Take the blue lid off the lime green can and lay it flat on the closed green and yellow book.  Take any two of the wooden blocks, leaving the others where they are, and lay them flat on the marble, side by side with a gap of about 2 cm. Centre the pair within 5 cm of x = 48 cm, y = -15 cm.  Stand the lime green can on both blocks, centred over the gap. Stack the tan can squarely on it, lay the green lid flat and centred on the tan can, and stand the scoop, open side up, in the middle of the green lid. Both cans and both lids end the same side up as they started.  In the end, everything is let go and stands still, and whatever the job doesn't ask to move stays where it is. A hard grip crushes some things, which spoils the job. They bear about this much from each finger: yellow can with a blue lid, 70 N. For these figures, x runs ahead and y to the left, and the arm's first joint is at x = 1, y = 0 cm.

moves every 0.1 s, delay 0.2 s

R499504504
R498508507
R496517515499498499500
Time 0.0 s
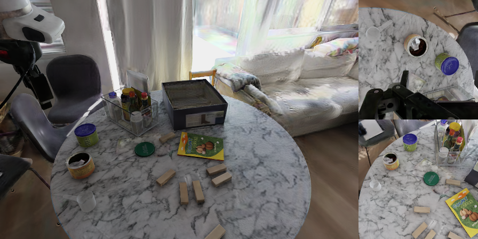C535 R414564356480596521430471565090e350482250

R494524523498496498500
R491536534497494497500
R489544542496492496500
R488551547495491495500
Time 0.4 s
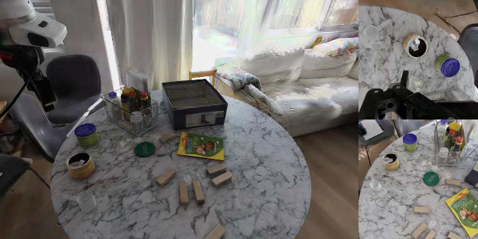C535 R412569360481596519427473563090e353480255

R488554550495490495500
R490555550495490495500
R491554551495490494500
R494552553495490494500
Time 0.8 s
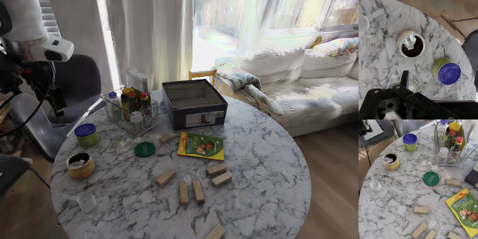C535 R406587375485598512419481556090e360478269

R494552554494490493500
R494552555495490493500
R494553556495490493500
R494554556495491493500
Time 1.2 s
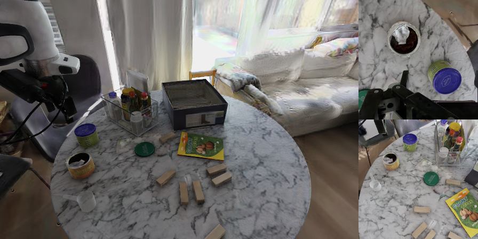C535 R402603388491599506412489547090e368480287

R494555556495491493500
R495550551496492494500
R496545546497493495500
R499534536499496496500
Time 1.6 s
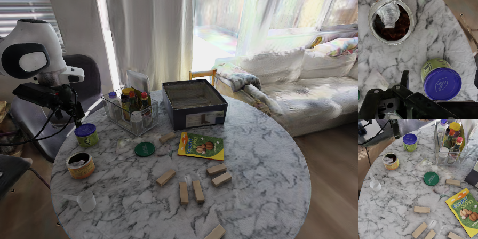C535 R399617399496600501408496538090e373484302

R502524528500499497500
R504512519
R505503513
R505498509
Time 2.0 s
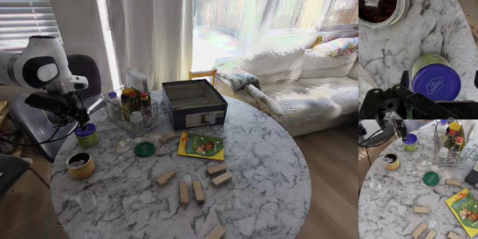C535 R398627407498600499406499535090e377490313

R504497507
R503498505
R502500502
hold
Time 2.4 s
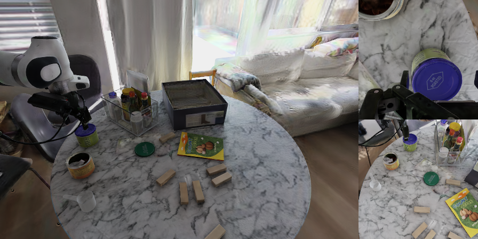C535 R398626409500600500406500535090e377491315

hold
hold
hold
hold
